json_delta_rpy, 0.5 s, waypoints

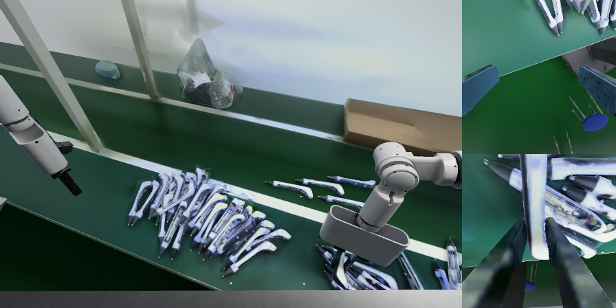R 252 -299 66, -19 8 -98, -46 -89 2, 19. L 411 430 237, -6 -3 -100, -63 -78 6, 94. Base. Camera 59 -1 709, 69 -1 -72, 0 -100 1

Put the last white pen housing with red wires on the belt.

{"right": {"position": {"x": 19.3, "y": -24.5, "z": 0.2}, "rotation": {"roll": -0.5, "pitch": 1.2, "yaw": 8.0}, "grip": 0.00}, "left": {"position": {"x": -0.1, "y": -0.2, "z": 0.1}}}
